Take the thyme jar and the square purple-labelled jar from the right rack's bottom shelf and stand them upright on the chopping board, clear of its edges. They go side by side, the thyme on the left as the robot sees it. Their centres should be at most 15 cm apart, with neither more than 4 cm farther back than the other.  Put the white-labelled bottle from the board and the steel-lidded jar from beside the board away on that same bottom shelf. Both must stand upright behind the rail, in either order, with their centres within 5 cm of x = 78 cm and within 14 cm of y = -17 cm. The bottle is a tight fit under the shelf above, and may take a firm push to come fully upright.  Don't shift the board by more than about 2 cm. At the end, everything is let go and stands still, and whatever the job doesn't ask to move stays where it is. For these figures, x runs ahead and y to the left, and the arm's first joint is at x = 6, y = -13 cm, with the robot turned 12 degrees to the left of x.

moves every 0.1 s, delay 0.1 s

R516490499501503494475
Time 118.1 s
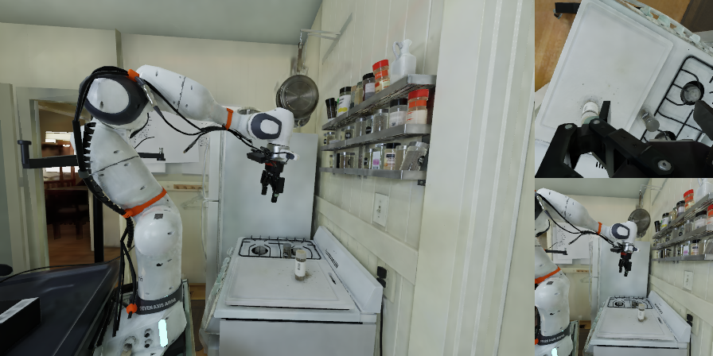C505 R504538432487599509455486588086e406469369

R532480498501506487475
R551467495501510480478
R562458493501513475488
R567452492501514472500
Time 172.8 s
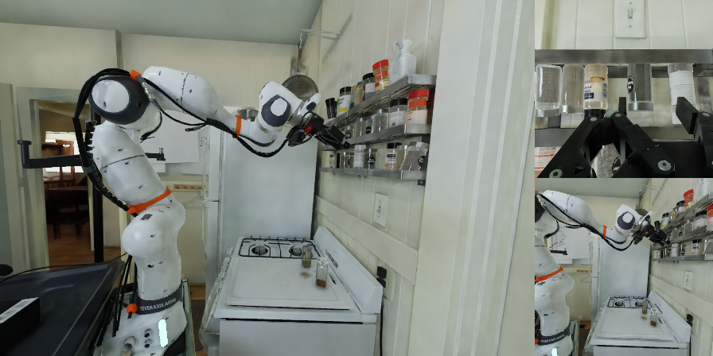C505 R572482419586551508491499600055e408468376

R502499501
R502499501
R502498501
R502498501
R502498500
R501498500
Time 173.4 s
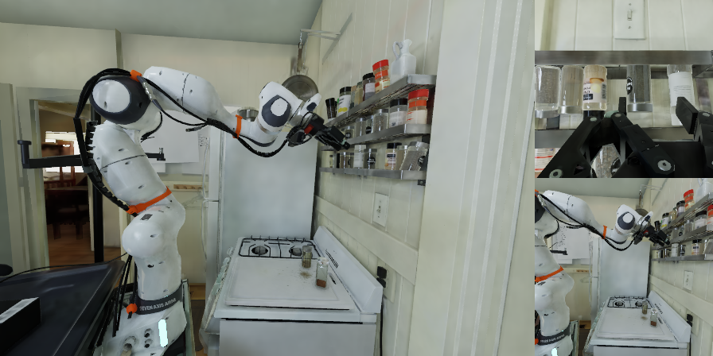C505 R573482419585551509490500600055e408468376

hold
hold
hold
hold
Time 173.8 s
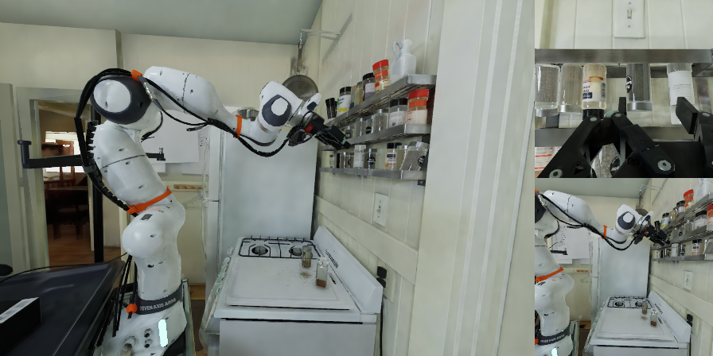C505 R573482419585551508490500600055e408468376

hold
hold
hold
hold
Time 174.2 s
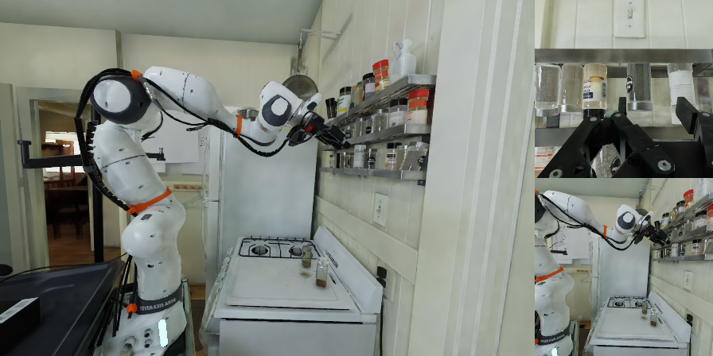C505 R573482419585551508491500600055e408468376

hold
hold
hold
hold
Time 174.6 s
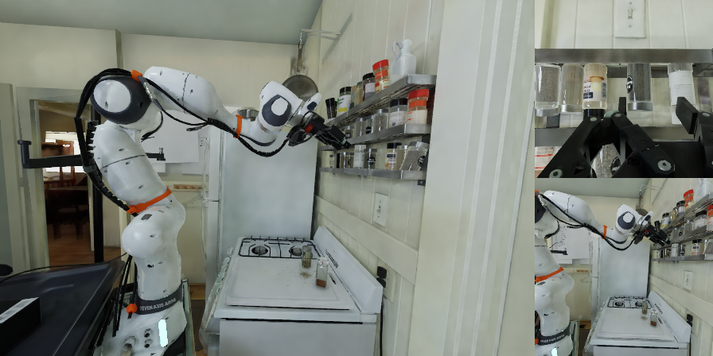C505 R573482419585551508491500600055e408468377

hold
hold
hold
hold
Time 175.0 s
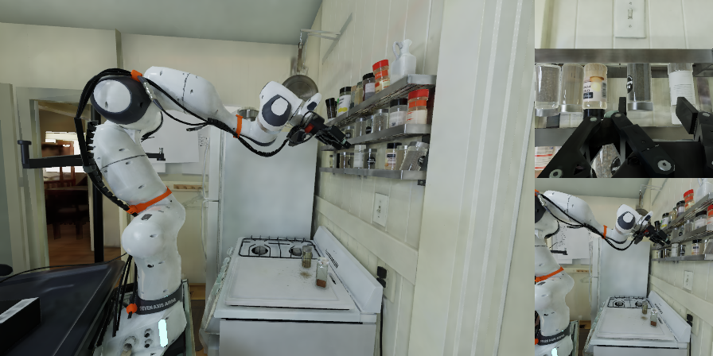C505 R573482419585551508491500600055e408468377

done
